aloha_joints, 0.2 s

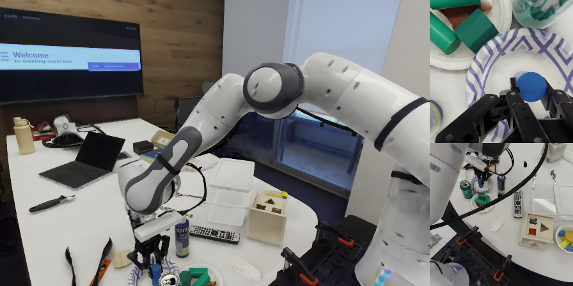R joints 15 65 18 -85 -11 129 30, 497 342 50, -35 -1 -94, -6 100 1, 28. Camera -31 578 669, 71 -62 -33, -65 -76 3
[0.266, 1.132, 0.323, -1.481, -0.201, 2.254, 0.529, 0.32]

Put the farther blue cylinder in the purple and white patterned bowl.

[0.279, 1.140, 0.313, -1.474, -0.213, 2.276, 0.537, 0.00]
